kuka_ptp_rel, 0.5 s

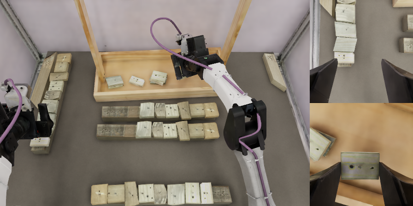R joints 18 147 136 -35 -2 -3, 607 -106 74, 63 24 -74, 36 -93 0, 64. L joints 22 63 52 -31 15 13, 304 386 196, 76 2 -65, 2 -100 0, 80. Camera -20 6 875, 51 1 -86, 1 -100 -1

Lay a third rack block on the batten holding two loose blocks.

R: PTP_REL {A1 -0.53, A2 -16.35, A3 -19.16, A4 2.33, A5 -4.54, A6 -4.96}
R: GRIP(22.5)
L: GRIP(80.5)
